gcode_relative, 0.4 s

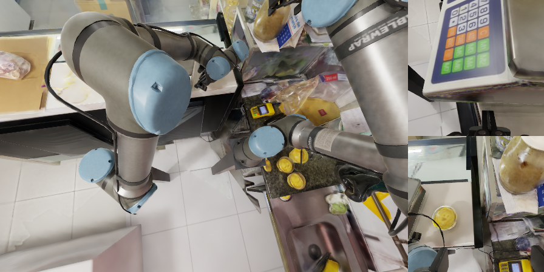R 377 -365 420, 48 -1 -88, 0 -100 0, 87. L 393 -94 46, 15 53 -83, 96 -26 1, 0. Camera -113 -3 746, 29 -12 -95, -15 -99 7

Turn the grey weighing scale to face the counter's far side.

T2 G91 G1 X-3.8 Y1.5 Z-1.8 A1.0 B-0.1 C0.0 S0.0
